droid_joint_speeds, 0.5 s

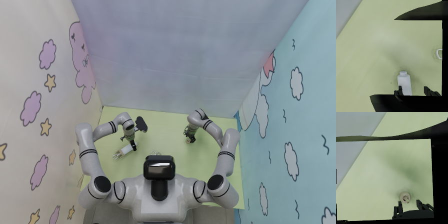R joints 58 92 -131 -60 -110 -78 -81, 375 -188 66, 0 0 -100, -87 -50 0, 42. L joints -63 -82 149 79 -80 -73 3, 326 184 84, -2 5 -100, -87 -50 0, 61. Camera -95 -13 1316, 47 -2 -88, -1 -100 2

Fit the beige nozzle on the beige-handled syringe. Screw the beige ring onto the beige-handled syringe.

[0.00, 0.00, 0.00, 0.00, 0.00, 0.00, 0.00, 0.32, 0.04, 0.03, -0.02, -0.07, -0.03, 0.01, -0.02, 0.00]
